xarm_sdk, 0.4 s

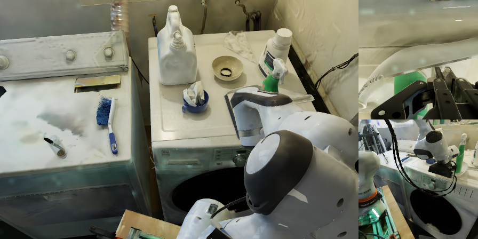R 554 -99 152, 59 20 -78, -33 95 -1, 10. Camera -123 -5 979, 57 19 -80, 31 -95 -1
arm.set_servo_cartesian([554.3, -98.6, 152.2, -179.4, 38.3, -160.5])
arm.set_gripper_position(99)

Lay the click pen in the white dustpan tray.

arm.set_servo_cartesian([555.1, -98.4, 152.6, -179.7, 38.5, -160.9])
arm.set_gripper_position(0)
